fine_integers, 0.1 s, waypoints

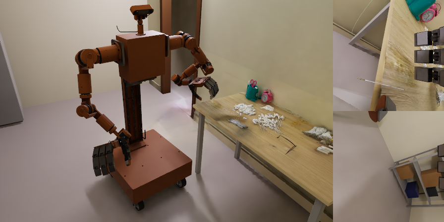R 505 -446 16, 58 15 -80, -16 98 6, 114, tips -129 -30 147, -226 -162 111, -205 -196 107, -176 -221 95. L 151 529 42, 19 13 -97, 50 84 21, 69, tips -134 54 133, -162 133 127, -138 160 124, -110 184 116. Base. Camera 1590 -905 987, -72 51 -47, 58 81 0
50545,-44644,1645,-1772,24975,1478,11400,-12889,-2979,14732,-22601,-16210,11149,-20487,-19562,10719,-17638,-22111,9490,15059,52929,4217,8102,28735,2647,6873,-13351,5440,13296,-16235,13258,12737,-13818,16047,12422,-11037,18379,11620,0,0,0

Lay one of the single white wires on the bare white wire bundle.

50515,-44669,1682,-1777,24900,1515,11400,-12892,-2985,14728,-22547,-16179,11193,-20410,-19515,10788,-17635,-22109,9494,14940,53008,4047,8217,28710,2696,1939,-13442,6550,12316,-11805,9012,11745,-9449,11590,11559,-6981,13899,10574,-10,6,0
